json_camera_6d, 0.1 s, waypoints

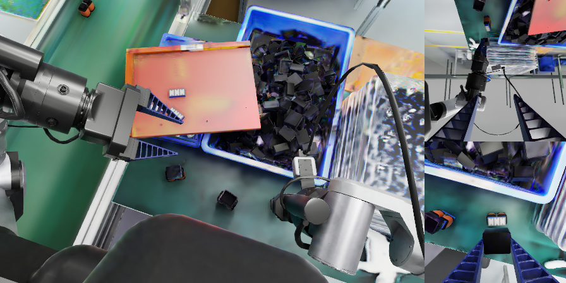R 189 150 689, 0 6 100, 100 1 0, 41. L -66 -8 499, 81 29 51, 14 -94 32, 57. Camera 835, 0 -32 -95
{"right": {"position": [0.189, 0.150, 0.689], "rotation": [0.012, -0.998, 0.059, 1.000, 0.012, 0.004], "gripper": 0.041}, "left": {"position": [-0.066, -0.008, 0.499], "rotation": [-0.567, 0.189, 0.802, 0.138, -0.938, 0.319], "gripper": 0.057}}

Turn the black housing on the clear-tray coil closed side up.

{"right": {"position": [0.190, 0.152, 0.690], "rotation": [0.006, -0.998, 0.064, 1.000, 0.006, -0.001], "gripper": 0.029}, "left": {"position": [-0.066, -0.008, 0.499], "rotation": [-0.567, 0.179, 0.804, 0.141, -0.941, 0.309], "gripper": 0.057}}
